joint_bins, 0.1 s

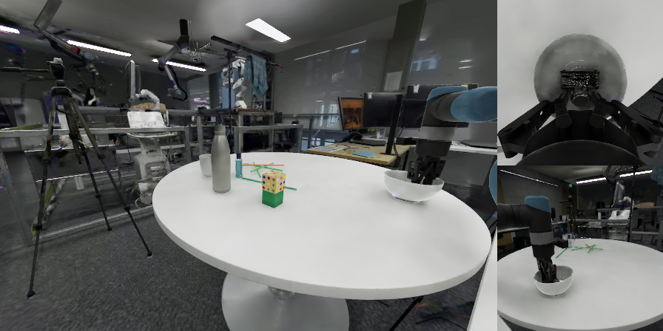R joints -233 -88 139 -140 -90 -38, 324 -209 57, 0 0 -100, -26 -97 0, 52. Camera 175 566 270, 81 -52 -26, -54 -84 1

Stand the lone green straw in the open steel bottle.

129 121 124 140 128 129 149
